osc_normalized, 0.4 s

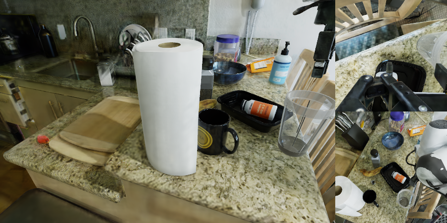R 415 -25 188, -14 13 -98, -16 97 16, 65. Camera 270 566 373, 68 -51 -53, -60 -80 -2

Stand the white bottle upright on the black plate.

[0.303, 0.051, -0.160, -0.087, 0.116, 0.060, -0.49]
